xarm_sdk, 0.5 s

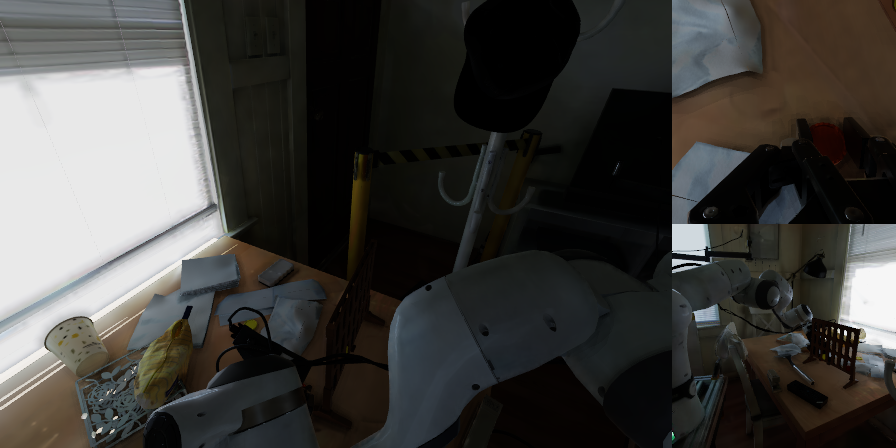R 599 355 14, 19 -70 -69, -97 -26 0, 31. Camera 288 590 642, 59 -61 -53, -71 -70 3
arm.set_servo_cartesian([599.1, 355.3, 14.4, -179.7, -46.2, -75.4])
arm.set_gripper_position(303)

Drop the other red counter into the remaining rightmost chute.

arm.set_servo_cartesian([600.3, 366.5, 64.5, -178.8, -44.7, -77.2])
arm.set_gripper_position(0)
